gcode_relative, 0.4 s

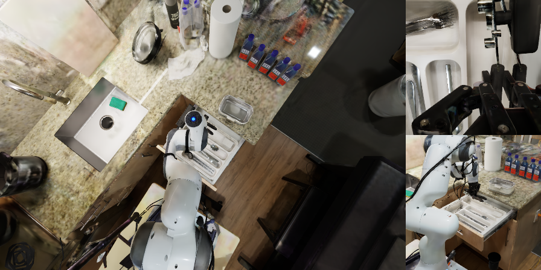R 627 224 133, 11 -2 -99, 99 -9 11, 18. Camera 503 132 1082, 8 6 -99, 51 -86 -1

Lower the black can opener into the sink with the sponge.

G91 G1 X-33.1 Y94.2 Z46.6 A0.2 B0.0 C17.0 S0.2
